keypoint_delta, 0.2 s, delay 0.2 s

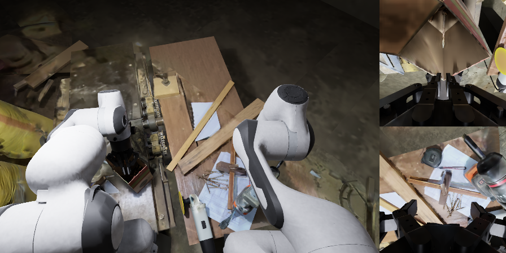R 230 742 321, -1 100 3, -2 2 -100, 85. L -269 864 276, 5 82 -58, 100 -1 7, 10. Camera 1067, -1 88 48, 100 2 0

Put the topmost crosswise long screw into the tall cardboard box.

L503419459549532570440533562
